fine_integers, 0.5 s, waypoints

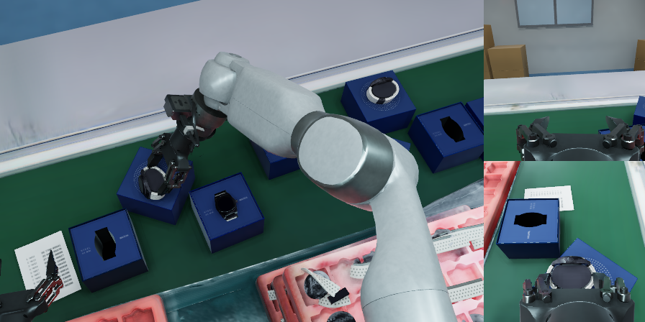R 645 -36 97, -4 56 -83, 100 7 0, 65. L 528 214 165, 95 -13 -28, -14 -99 1, 89. Camera 99 -49 1036, 49 -16 -86, -32 -95 0
64466,-3601,9706,-18032,-19420,-5543,6475,52798,21419,16514,24420,-1587,18248,8940

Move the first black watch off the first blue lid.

64482,-3600,9407,-17862,-19566,-5503,5446,52798,21419,16514,24420,-1587,18248,8940
